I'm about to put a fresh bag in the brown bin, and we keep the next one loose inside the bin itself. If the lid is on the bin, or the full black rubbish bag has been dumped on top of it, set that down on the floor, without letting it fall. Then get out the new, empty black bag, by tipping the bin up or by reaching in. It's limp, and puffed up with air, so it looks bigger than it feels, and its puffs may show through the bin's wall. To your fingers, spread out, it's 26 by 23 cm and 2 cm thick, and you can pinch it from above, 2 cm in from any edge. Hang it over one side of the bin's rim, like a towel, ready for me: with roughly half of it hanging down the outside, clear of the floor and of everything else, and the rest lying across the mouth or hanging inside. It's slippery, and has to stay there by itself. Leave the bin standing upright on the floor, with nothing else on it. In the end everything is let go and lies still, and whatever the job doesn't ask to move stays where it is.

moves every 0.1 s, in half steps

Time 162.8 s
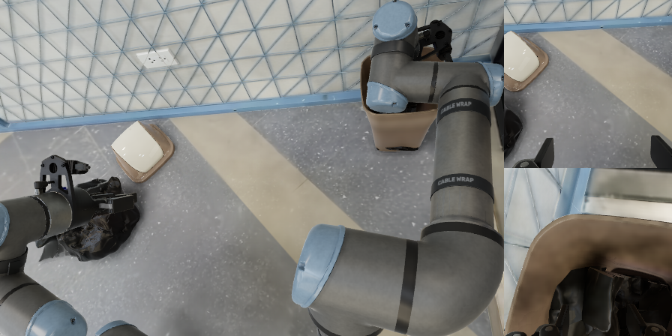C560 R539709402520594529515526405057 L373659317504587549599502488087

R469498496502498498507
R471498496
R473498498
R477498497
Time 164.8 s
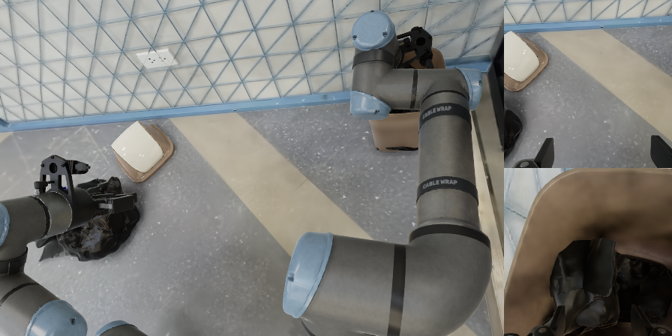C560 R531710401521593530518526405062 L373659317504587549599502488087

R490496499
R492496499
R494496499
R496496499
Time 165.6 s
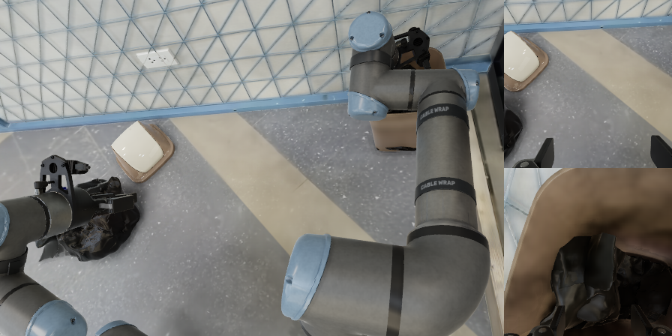C560 R530709401521593530517527405062 L373659317504587549599502488087

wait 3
R502510500
R504518499
R506526499
R506530499
R506534499
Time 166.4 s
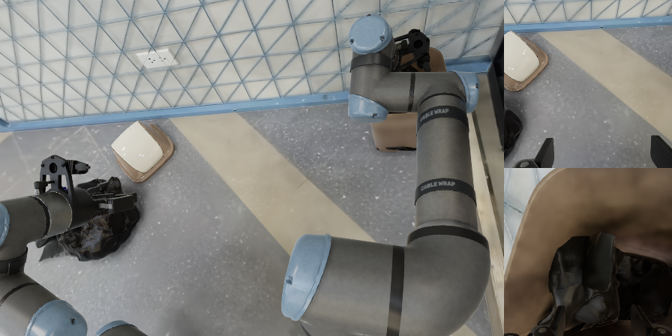C560 R530711401521593531517527405062 L373659317504587549599502488087

R506534499
R506532499
R506530501
R504528501
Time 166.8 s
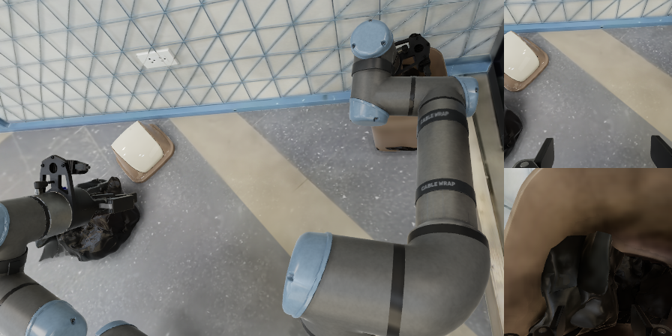C560 R530714401521593531517527405062 L373659317504587549599502488087

R504526501
R504524499
R504522499
R504520499
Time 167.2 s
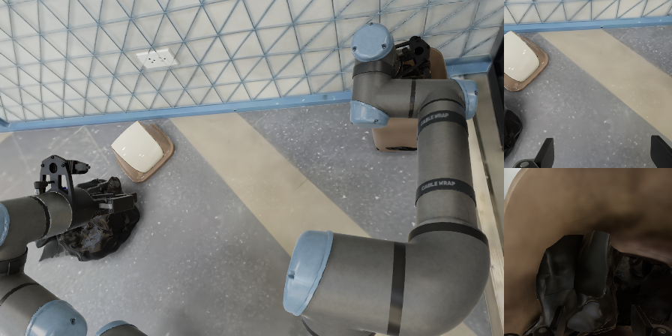C560 R531716401521593531517527405062 L373659317504587549599502488087

R504520499
R502518500
R502518500
R502516500
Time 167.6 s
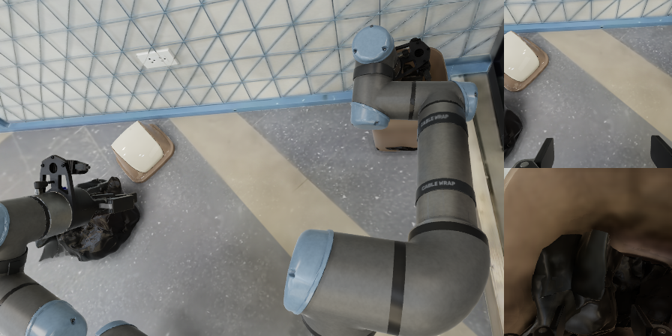C560 R531717401521593531517527405062 L373659317504587549599502488087

R502516500
R502516500
R502516500
R504516499
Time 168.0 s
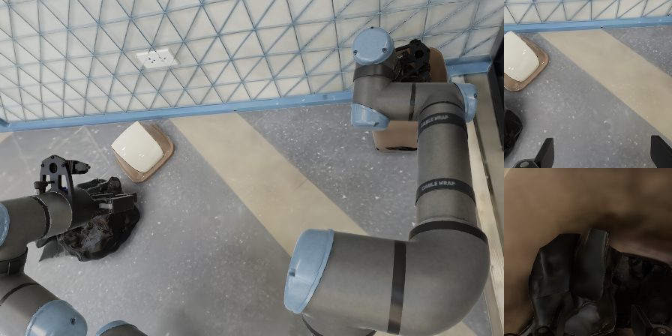C560 R531718401521593531517527405062 L373659317504587549599502488087

R504516499
R504516499
R502516500
R502516500
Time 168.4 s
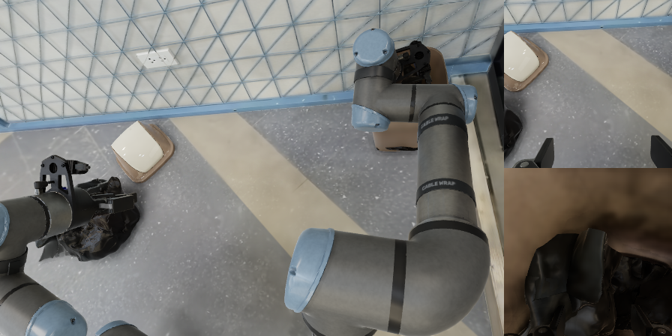C560 R531719401521593531517527405062 L373659317504587549599502488087

R502514500
R502512500
R502510500
R502508500
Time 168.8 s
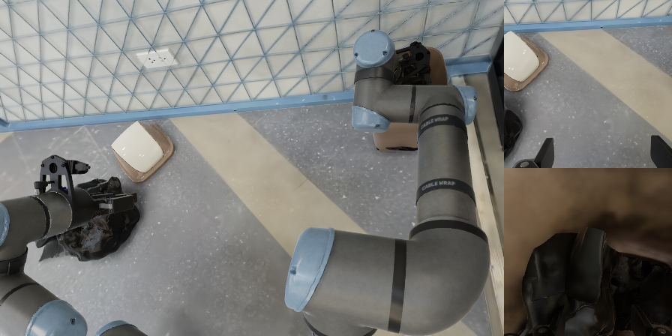C560 R531720401521593531517527405062 L373659317504587549599502488087

R502508502
R502506502
hold
hold
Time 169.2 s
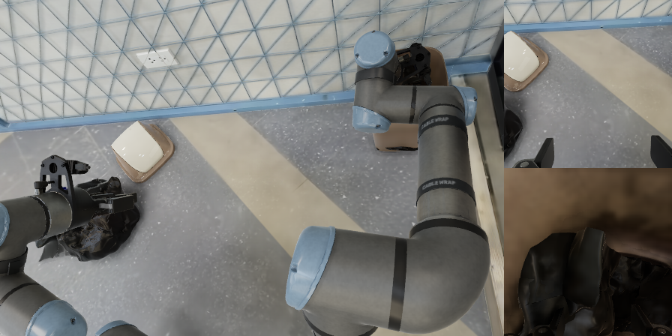C560 R532721401521593530518527405062 L373659317504587549599502488087

hold
R500496500
R498496500
hold
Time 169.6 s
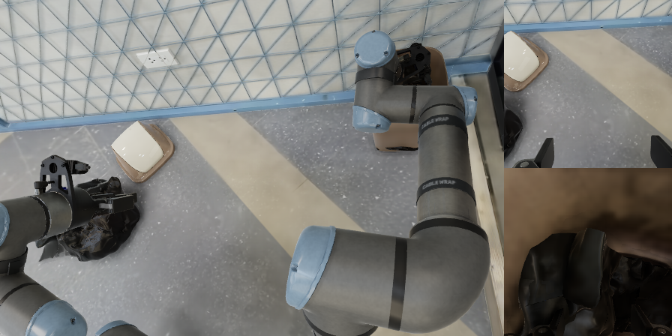C560 R532721401521593530518527405062 L373659317504587549599502488087

hold
hold
hold
hold
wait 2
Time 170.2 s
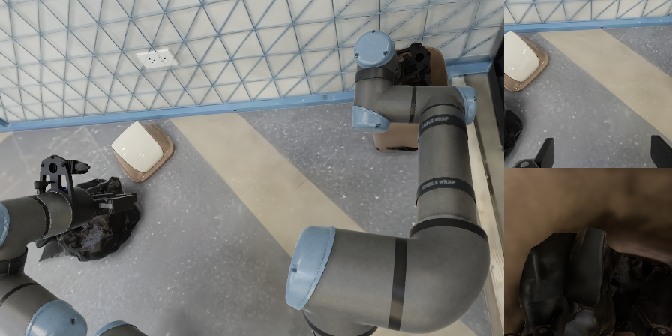C560 R531721401521593530518527405062 L373659317504587549599502488087

hold
hold
hold
hold
R502502500500498498460
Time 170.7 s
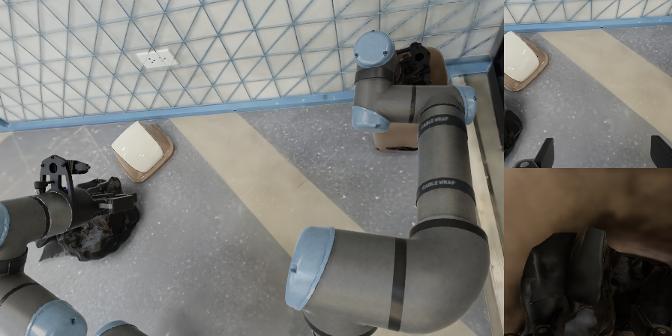C560 R531721401521593530517527405062 L373659317504587549599502488087

R502502500500498498460
R502502500500498498460
hold
R500502500500500500460
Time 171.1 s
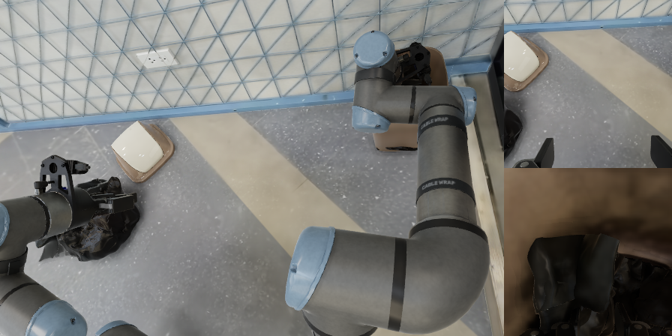C560 R532721401522593530518527405029 L373659317504587549599502488087

R500500500500500500465
R498500500500500500478
R500500500500500500478
R500500500500500500485
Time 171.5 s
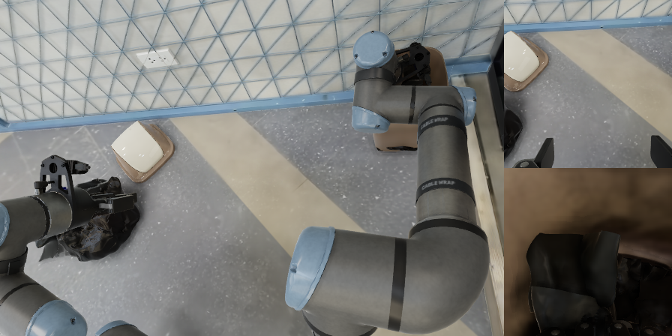C560 R532721401522593530518527405010 L373659317504587549599502488087

R500500500500500500490
R500500500500500500490
R500500500500500500490
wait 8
R498470498499502504490
R497440496499504506490
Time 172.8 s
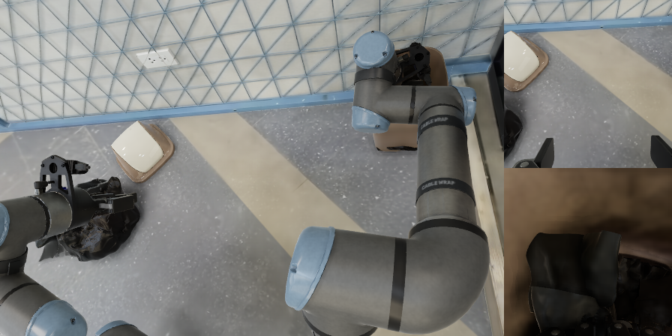C560 R531721401521593530518526405010 L373659317504587549599502488087

R495394493499506510490
R496356488500508514490
R499332480504508516490
R500318472506508515490
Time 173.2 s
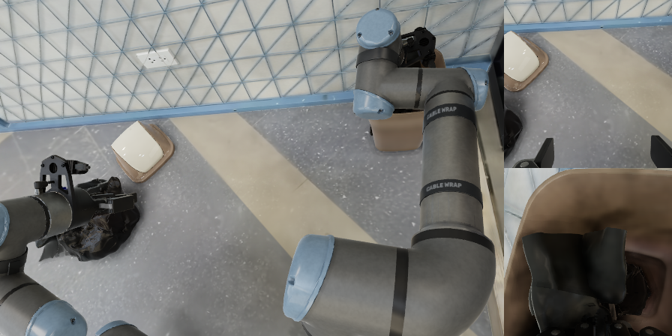C560 R531706400518594530515527405010 L373659317504587549599502488087

R500356474506506511490
R501354467508506511490
R502350461510506511490
R504336455512506510490
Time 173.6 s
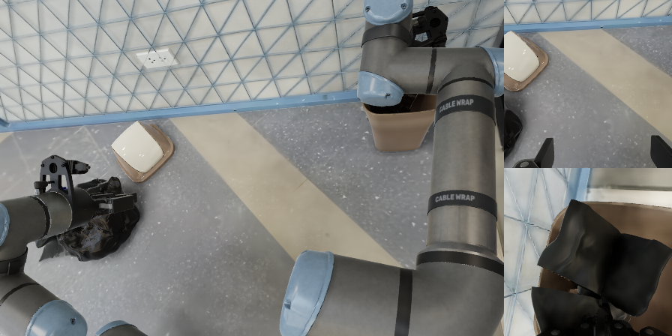C560 R531688396514594532511531405010 L373659317504587549599502488087

R505322449514506512490
R504360459511504508490
R504356457511504508490
R501352453511504508490
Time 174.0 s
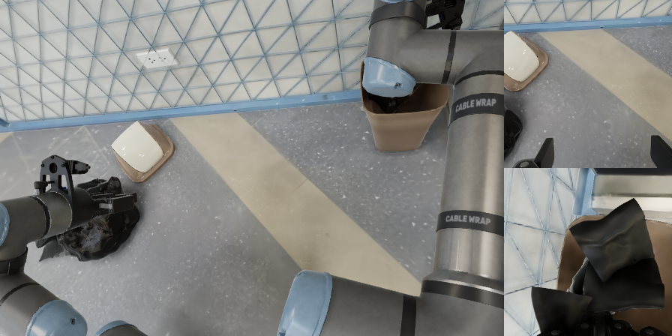C560 R531669391511593536508535407010 L373659317504587549599502488087

R500338447512504510490
R500326441512506512490
R499362454509504509490
R496362448508504511490
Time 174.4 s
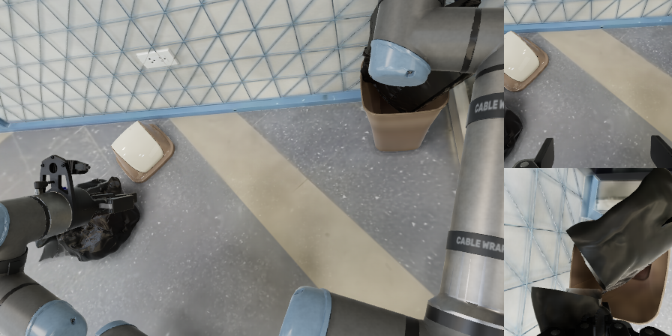C560 R531651385507591540505540408010 L373659317504587549599502488087

R492358445506502511490
R488384445504500512490
R482408446501498510490
R481438450501496508490
